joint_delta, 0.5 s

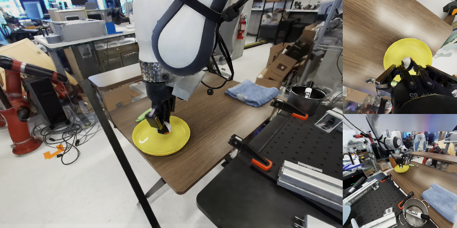R joints 14 37 8 -117 -12 154 5, 539 223 44, 0 0 -100, -44 90 0, 32. Camera 209 456 379, 63 -51 -58, -65 -76 -4

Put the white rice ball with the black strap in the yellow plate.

R505522496517495504505468
